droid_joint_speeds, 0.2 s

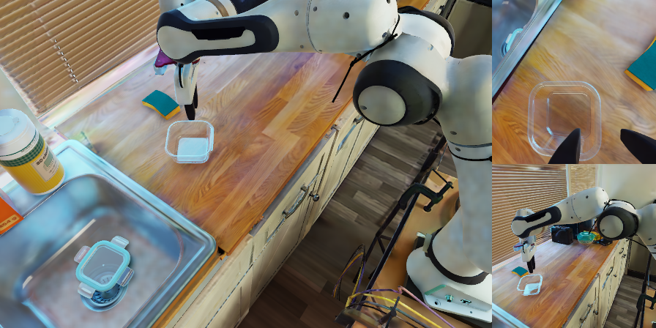R joints -8 37 1 -72 8 105 10, 707 -49 281, -10 18 -98, 43 -88 -20, 51. Camera 282 473 984, 26 -50 -82, -89 -46 0

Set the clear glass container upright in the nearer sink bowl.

[0.02, 0.01, -0.02, 0.02, 0.01, -0.02, -0.03, 0.41]
